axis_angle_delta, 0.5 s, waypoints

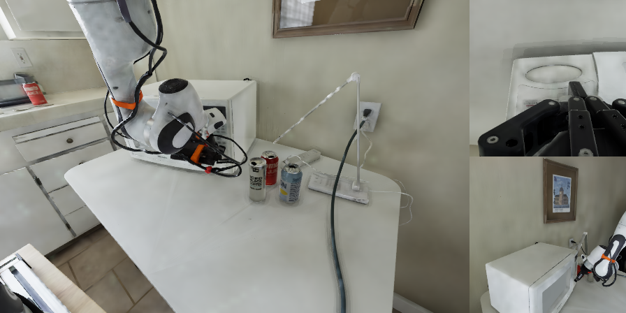R 597 20 89, 48 10 -87, -18 98 1, 0. Camera 92 -364 457, 75 43 -50, 48 -88 -5

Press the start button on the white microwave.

position: 2.2 -0.1 0.6; rotation: -0.61 -0.67 -0.43 1.0; gripper: 0.0
